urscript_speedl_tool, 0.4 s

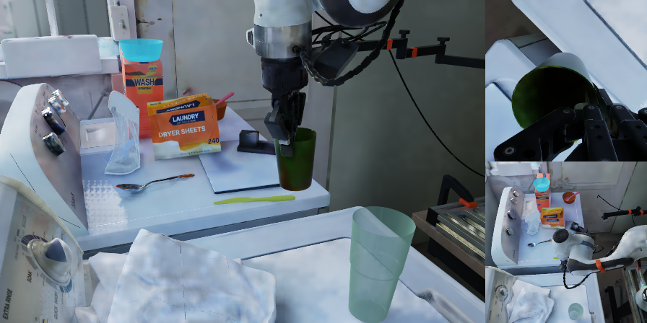R 79 282 723, 9 99 10, -44 13 -89, 4. Camera 445, 0 39 92, 100 0 0

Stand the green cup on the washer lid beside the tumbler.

speedl(in_tool([0.170, 0.187, 0.001, 0.00, 0.01, 0.00]), a=5)
rq_move(255)
